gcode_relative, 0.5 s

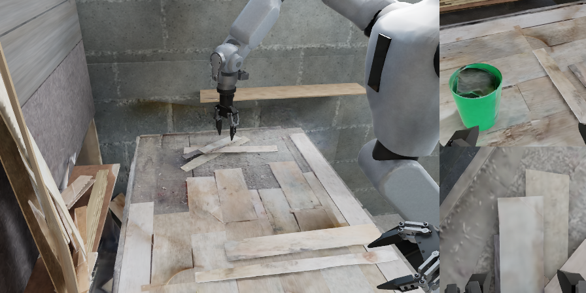R 483 -294 33, 0 2 -100, -66 75 1, 62. L 276 450 155, 79 -21 -58, -24 -97 3, 90. Camera 581 867 639, -6 -87 -49, -100 6 1

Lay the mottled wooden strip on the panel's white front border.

T1 G91 G1 X-0.9 Y-1.4 Z-4.3 A-0.3 B0.1 C0.1 S60.4
